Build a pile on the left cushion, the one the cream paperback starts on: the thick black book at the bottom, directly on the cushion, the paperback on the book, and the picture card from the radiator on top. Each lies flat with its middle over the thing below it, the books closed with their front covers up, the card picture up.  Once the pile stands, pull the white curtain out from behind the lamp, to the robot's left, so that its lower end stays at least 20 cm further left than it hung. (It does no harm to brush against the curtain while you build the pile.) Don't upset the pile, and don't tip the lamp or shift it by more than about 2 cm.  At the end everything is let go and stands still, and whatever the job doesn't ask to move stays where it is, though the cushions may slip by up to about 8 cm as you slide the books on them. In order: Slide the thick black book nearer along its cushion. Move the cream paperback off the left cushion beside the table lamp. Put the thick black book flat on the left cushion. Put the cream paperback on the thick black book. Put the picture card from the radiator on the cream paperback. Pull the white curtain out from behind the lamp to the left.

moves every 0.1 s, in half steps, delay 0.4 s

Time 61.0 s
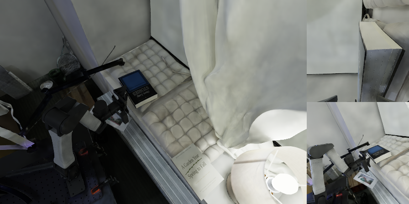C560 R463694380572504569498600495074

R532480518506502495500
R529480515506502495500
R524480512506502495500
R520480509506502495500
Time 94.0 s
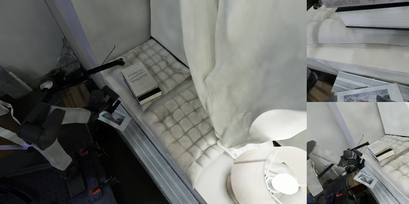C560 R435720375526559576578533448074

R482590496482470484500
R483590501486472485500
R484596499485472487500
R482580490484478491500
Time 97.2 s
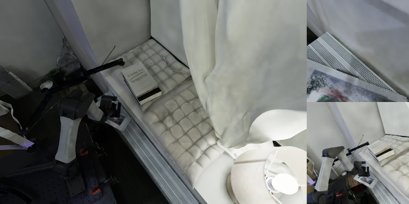C560 R432761378510572568599501484074

R479548533500516500500
R490538539503518497500
R509522537508518496500
R518516531508514496500
R518516522506512495500
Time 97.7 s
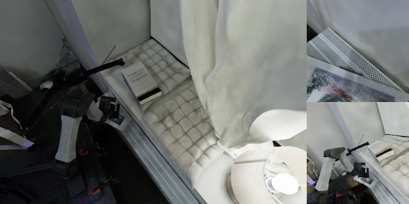C560 R428767377510574566599502484074

R515522517503508497500
R513522512501508498500
R512520508501506498500
R504520514498518499500
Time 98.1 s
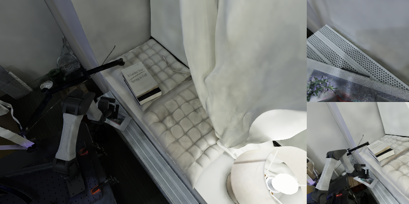C560 R427772380513574566598501480074

R498520520498528499500
R492520527498538499500
R500500500500500500500
R500500500500500500500
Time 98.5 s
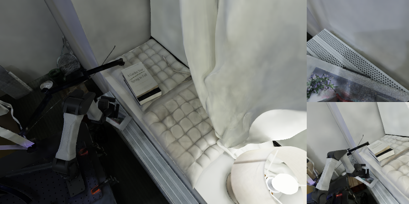C560 R427772383515572568598501478074

R500502487498494499500
R505502491
R505502491
R505506491496500501500
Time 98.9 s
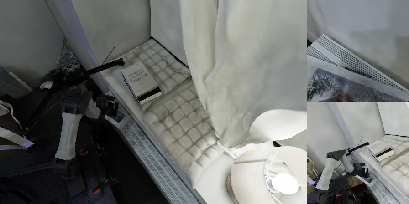C560 R426772386519571568596501473074

R505508491
R504510493494500500500
R504512493491502501500
R506512494492502499500
R506512494494502500500
R506512494
R504512493
R506512494
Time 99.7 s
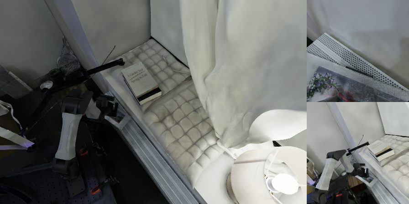C560 R425772385518571568597500474074

R506512494
R506512494
R506512494
R506512494
R506512494
R506512494
R506512494
R506512494
R500512500494510500500
R494512506494520500500
R489512513496528501500
R486510517498536499500
R484512518498538499500
R483512520498538499500
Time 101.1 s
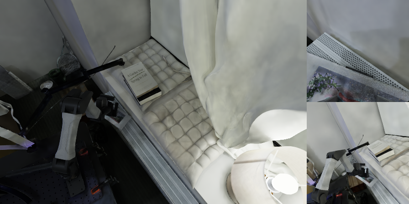C560 R426772386518572567596500474074

R483512522500538500500
R483512520500538500500
R483512520502538501500
R483512520503536499500
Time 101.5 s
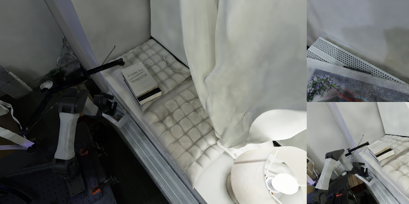C560 R423772388527573562592500460074

R481512521503536499500
R481512521503536499500
R486512517504528499500
R487514515504526501500
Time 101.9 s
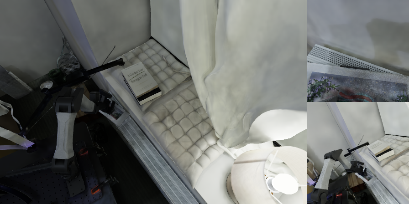C560 R420772391537574556584499446073

R488514511502524501500
R486512517504524501500
R485514514504522501500
R484514516504522501500
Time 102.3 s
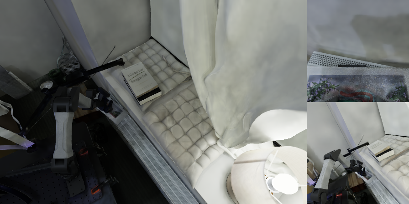C560 R418772394546573550575497434073

R484514518504522501500
R485514514504518501500
R489514509506512502500
R492514506504508501500
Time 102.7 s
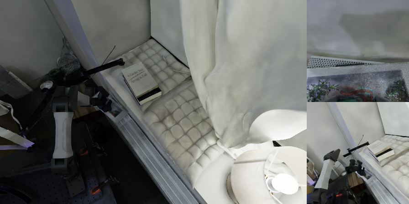C560 R417772396551574544568497427073

R492514504
R492514504
R492514504
R494514500
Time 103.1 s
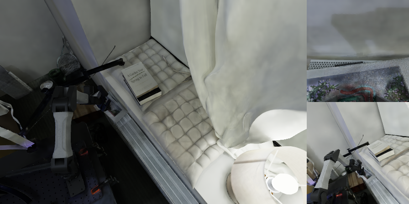C560 R416772397555573541562497422073

R495512496
R495512496
R495512494
R495512494
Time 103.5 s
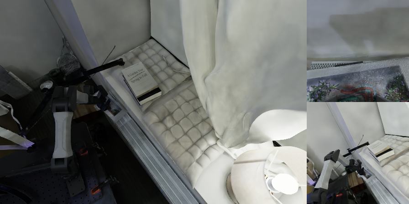C560 R415772398556572541561498420073

R495512494
R495512494
R495512494
R495512496
R495512494
R503512497
R511512497500498500500
R520512498501498498500
R524512497501498496500
R519512493
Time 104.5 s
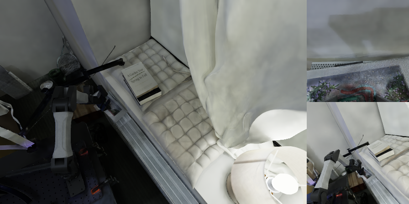C560 R415772399556572541560498420073

R524512489
R531512489497500497500
R533512487
R538512487499502497500
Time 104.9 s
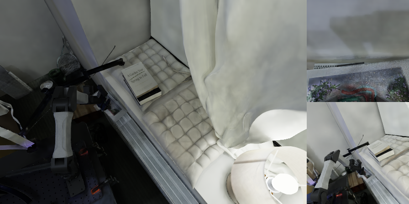C560 R416772400556570544561500421073

R542512486499502496500
R545512483
R540514479495504496500
R538512479494506498500
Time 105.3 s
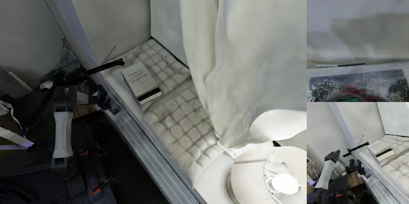C560 R416772401557569545563500422073

R536512478494506498500
R536512478494506498500
R536512478494506498500
R536512478494506498500
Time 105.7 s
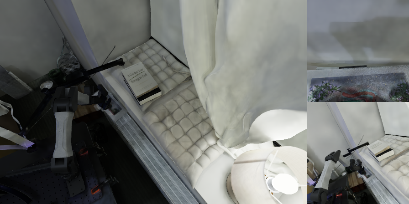C560 R417772402557568547564501423073

R534512477494506498500
R534512477494506498500
R534512477494506498500
R534512477494506498500
R534512477494506498500
R534512477494506498500
R534512477494506498500
R534512479494506498500
R534512479494506498500
R534512477494506498500
R500500500500500500500
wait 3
R501486498
R499468496
R511464487495494496460
R520458477492488493460
R534458473489478488460
R550458468485472483462
R561458465481468479484
R565456466480466477500
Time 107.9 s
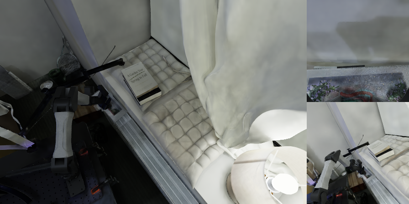C560 R418772400557568546564499423048

R563456467481462475500
R560456471481462475500
R560456471481460475500
R562456469481462475500
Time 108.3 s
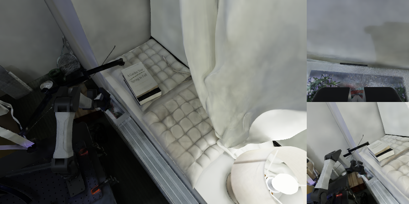C560 R424772393555569548573489432000

R563456472481462475500
R560458477481462475500
R542468492487472481500
R530476505493482487500
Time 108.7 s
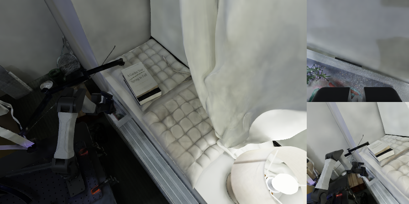C560 R433772385552569550582476448000

R524484510499492491500
R524494510502498492500
R522504511504500493500
R520512510504500495500
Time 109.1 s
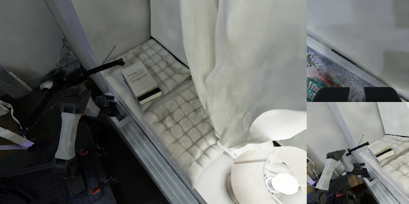C560 R439772380549570552587466464000

R518512508
R515510505
R508510496500506500500
R497510489497510501500
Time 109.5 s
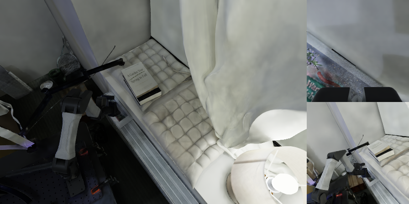C560 R440772381549569554587463468000

R490510480497514503500
R484510472497516503500
R475510465494516505500
R472510456491516503500
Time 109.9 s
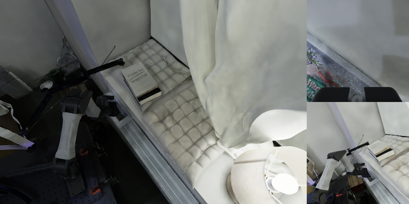C560 R440772381549568554587462468000

R465508451490514505500
R461506452491512508500
R458506453491510508500
R458506455491508510500
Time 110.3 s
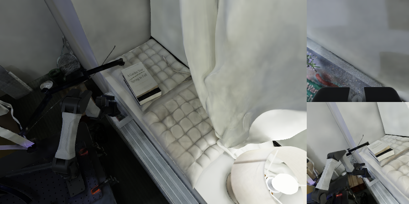C560 R440772380553567552584464461000

R458506460493506510500
R465506466493504508500
R466506468493502508500
R464506468493502510500
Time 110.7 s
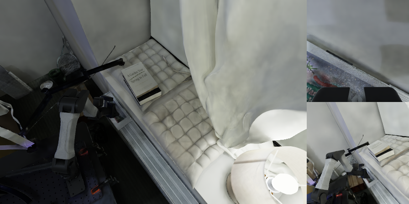C560 R438772377557568547581463455000

R461506465493502510500
R459506464493502510500
R463506470493500510500
R468506475494498511500
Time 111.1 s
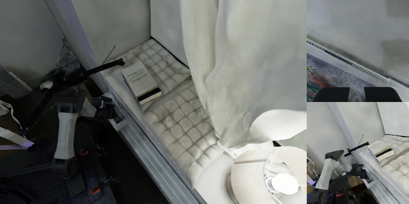C560 R436772375559568544579463452000

R471506478494496511500
R471506478494496511500
R471506478494496511500
R471506478494494511500
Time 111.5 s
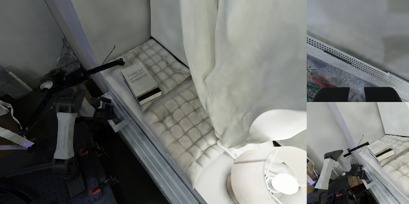C560 R434772373559569541578462450000

R471506478493494510500
R471506478493494510500
R473506481493494508500
R473506481493494508500
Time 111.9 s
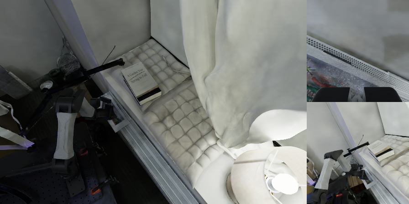C560 R434772373560569541578463450000

R473506481493494508500
R473506481493494508500
R473506481493494508500
R490486491496498505500
R510464503500500500500
R521458492498488508500
R528454486498474514500
R538450485498464520500
R539444496500456521500
R535446509505452518500
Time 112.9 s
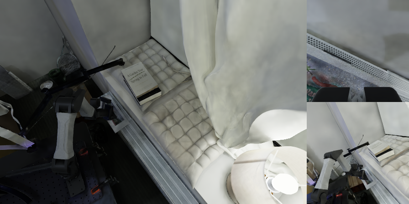C560 R434772371558571540579462451000

R532448518512448514500
R533460517513446511500
R536472507512446508500
R530478512513452504500
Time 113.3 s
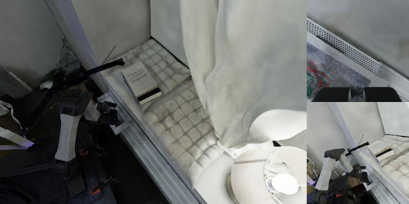C560 R439772361546580539587468462000

R524484516512460502500
R511492518511470499500
R505502518507480498500
R503506518506488495500
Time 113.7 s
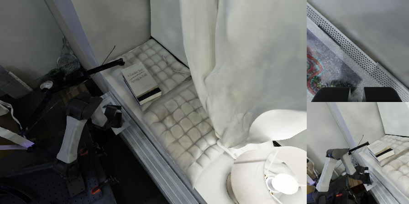C560 R446771357527583548596479482000

R505512518506492495500
R504512514505494497500
R501510509
R500500500500500500500
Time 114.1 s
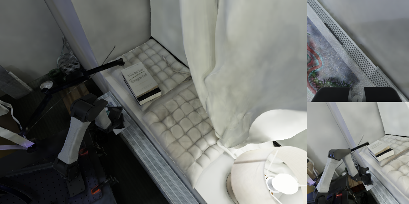C560 R448772357520582554598481493000

R500500500
hold
hold
R499504497
